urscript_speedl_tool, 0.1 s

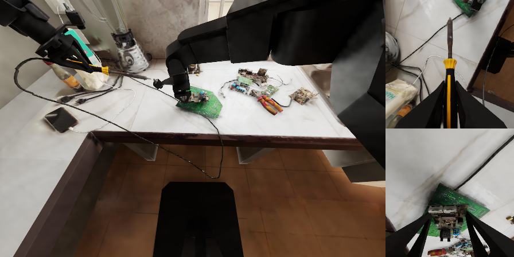R -42 350 384, 10 99 8, -12 -6 99, 65. L -350 202 360, 30 95 12, 36 0 -93, 21. Base. Camera 402, -1 86 51, 100 1 0

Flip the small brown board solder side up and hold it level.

speedl(in_tool([-0.013, 0.005, -0.085, -0.21, 0.65, 0.19]), a=5) # right
rq_move(101) # right
speedl(in_tool([0.000, 0.000, 0.000, 0.00, 0.00, 0.00]), a=5) # left
rq_move(255) # left
set_base([0.000, 0.000, 0.00])
